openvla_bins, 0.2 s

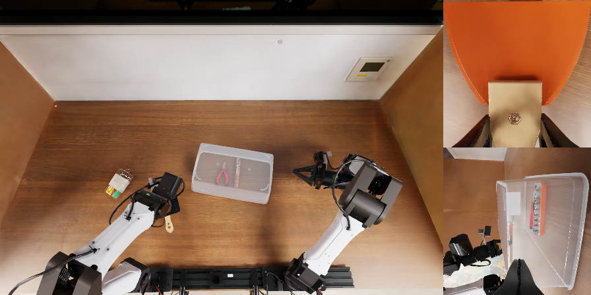R 278 90 853, -93 -18 31, 19 48 85, 0. L -204 213 837, -14 24 96, 95 -25 20, 34. Camera 896, 1 -47 -88

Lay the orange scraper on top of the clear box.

128 128 128 128 128 128 0 137 107 95 128 144 158 0
